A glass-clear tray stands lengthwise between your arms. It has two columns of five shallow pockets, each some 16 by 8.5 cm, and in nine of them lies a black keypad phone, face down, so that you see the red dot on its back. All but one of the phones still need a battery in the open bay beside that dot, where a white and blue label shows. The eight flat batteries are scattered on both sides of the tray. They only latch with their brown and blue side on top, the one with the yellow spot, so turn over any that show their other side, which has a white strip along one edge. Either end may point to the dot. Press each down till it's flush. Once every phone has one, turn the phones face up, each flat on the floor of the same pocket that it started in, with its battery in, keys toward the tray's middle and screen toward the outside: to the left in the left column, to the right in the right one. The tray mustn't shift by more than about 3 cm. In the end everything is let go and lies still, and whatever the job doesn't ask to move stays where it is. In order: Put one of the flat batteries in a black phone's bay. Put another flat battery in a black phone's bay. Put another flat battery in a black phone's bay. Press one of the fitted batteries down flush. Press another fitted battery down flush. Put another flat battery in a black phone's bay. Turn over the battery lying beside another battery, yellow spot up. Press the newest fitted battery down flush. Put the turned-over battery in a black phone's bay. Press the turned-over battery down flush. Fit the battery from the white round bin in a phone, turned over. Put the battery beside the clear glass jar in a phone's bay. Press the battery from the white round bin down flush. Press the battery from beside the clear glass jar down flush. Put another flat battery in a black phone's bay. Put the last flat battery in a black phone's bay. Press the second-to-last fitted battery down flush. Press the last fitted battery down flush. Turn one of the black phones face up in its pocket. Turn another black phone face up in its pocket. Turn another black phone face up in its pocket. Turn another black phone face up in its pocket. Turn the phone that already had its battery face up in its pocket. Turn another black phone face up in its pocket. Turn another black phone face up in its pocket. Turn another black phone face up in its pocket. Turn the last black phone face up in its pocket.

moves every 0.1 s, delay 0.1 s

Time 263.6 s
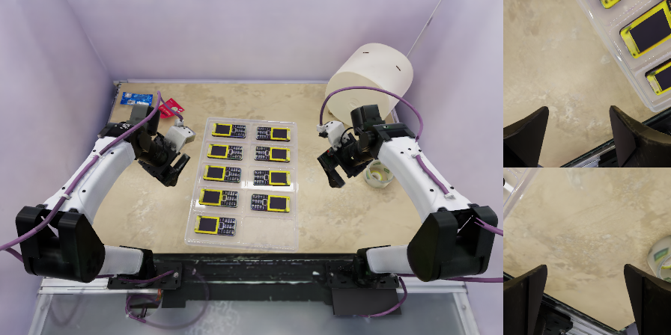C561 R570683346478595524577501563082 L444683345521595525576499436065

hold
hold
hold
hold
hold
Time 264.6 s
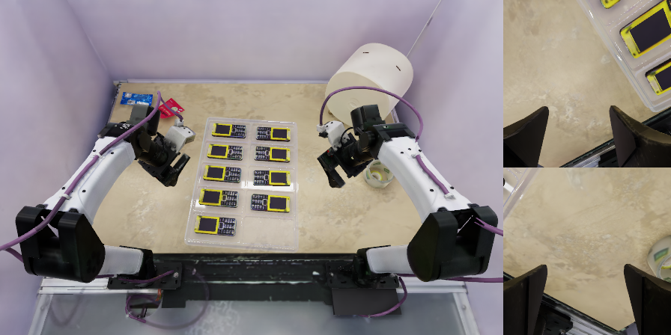C561 R570683346478595524577501563082 L444683345521595525576499436065

hold
hold
hold
hold
hold
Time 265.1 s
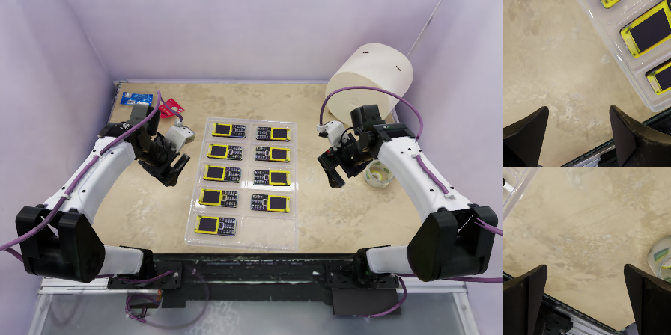C561 R570683346478595524577501563082 L444683345521595525576499436065

done
